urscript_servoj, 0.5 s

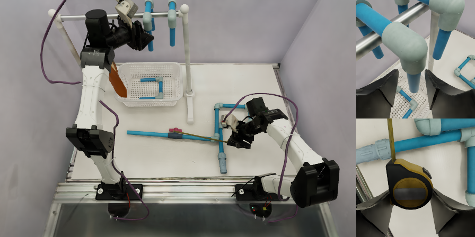R joints 12 71 53 -60 -24 -62, 206 -219 114, 8 43 -90, 98 -22 -2, 54. L joints -4 104 125 -29 42 5, 481 165 463, 70 -71 -11, -71 -70 0, 40. Camera -164 49 967, 49 0 -87, 0 -100 0
servoj([0.2168, 1.2442, 0.9198, -1.0392, -0.4134, -1.0834]) # right
rq_move(94) # right
servoj([-0.0673, 1.8076, 2.1749, -0.5034, 0.7287, 0.0924]) # left
rq_move(137) # left

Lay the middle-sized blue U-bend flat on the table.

rq_move(167) # right
servoj([-0.0795, 1.8138, 2.1846, -0.4949, 0.7100, 0.0764]) # left
rq_move(255) # left
